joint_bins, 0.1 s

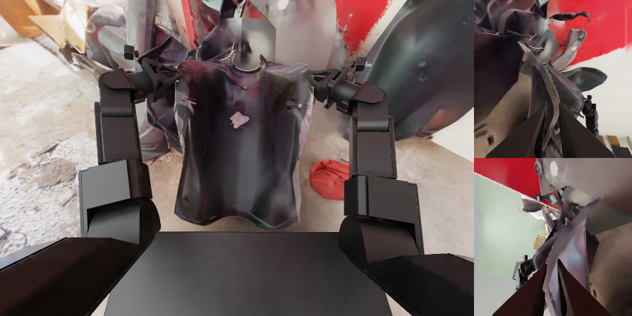R joints -24 6 -9 -78 -75 2 56, 687 -175 401, 72 68 -10, 19 -33 -92, 14. L joints 29 -5 14 75 64 -4 -68, 695 192 399, 66 -70 -25, -17 -47 86, 18. Torso joints 328. Base. Camera 220 25 751, 50 0 -86, 0 -100 0

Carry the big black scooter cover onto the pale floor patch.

124 128 128 120 128 117 133 0 130 129 128 141 125 141 123 0 128 128 128 128
